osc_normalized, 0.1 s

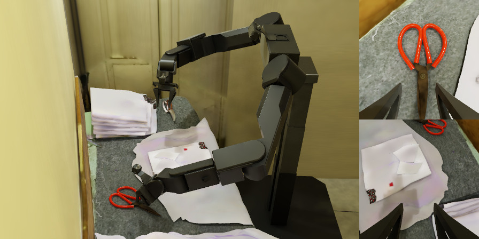R 566 51 188, 7 64 -76, 99 -11 0, 44. L 615 472 63, 52 -29 -81, -51 -86 -2, 48. Base. Camera 429 1638 1251, 4 -81 -58, -100 -4 0

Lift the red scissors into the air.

[0.000, 0.000, 0.000, 0.000, 0.000, 0.000, 0.09, 0.018, -0.012, -0.071, -0.005, 0.004, 0.008, 0.03, 0.000, 0.000, 0.000]
